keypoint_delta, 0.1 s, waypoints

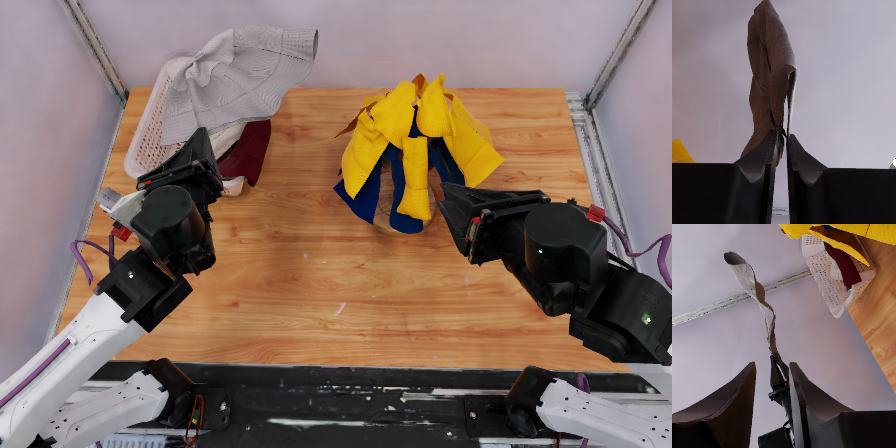R 139 571 365, -32 31 90, -7 94 -35, 25. L -213 578 474, -27 1 96, -16 -99 -3, 7. Camera 962, -2 87 50, 100 2 0

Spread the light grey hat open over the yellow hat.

R497500501501496502499504498 L499500500499504499498495499
